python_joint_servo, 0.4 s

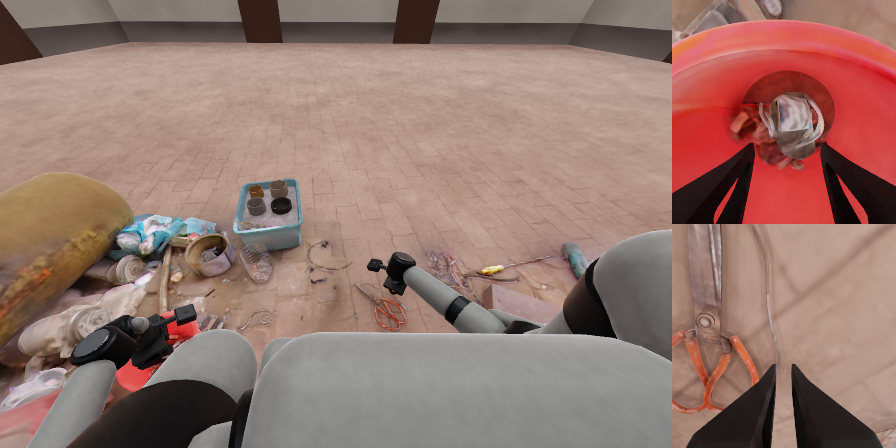R joints -4 20 -36 -91 -49 64 -61, 439 -145 30, 0 -1 -100, 84 -54 0, 13. L joints 51 49 48 -116 -28 18 -79, 227 518 101, 0 0 -100, -77 -64 0, 56. Torso joints 22. Base. Camera 65 61 751, 70 0 -71, 1 -100 0
right.servo_j([-0.061, 0.346, -0.623, -1.586, -0.852, 1.113, -1.064])
right.gripper.move(0.013)
left.servo_j([0.884, 0.860, 0.833, -2.030, -0.493, 0.313, -1.373])
left.gripper.move(0.056)
torso.move(0.022)
base.move(0.000, 0.000, 0.000)

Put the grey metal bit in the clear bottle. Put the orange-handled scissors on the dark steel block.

right.servo_j([0.026, 0.279, -0.640, -1.761, -0.870, 1.355, -0.983])
right.gripper.move(0.039)
left.servo_j([0.914, 0.835, 0.973, -2.241, -0.499, 0.321, -1.557])
left.gripper.move(0.058)
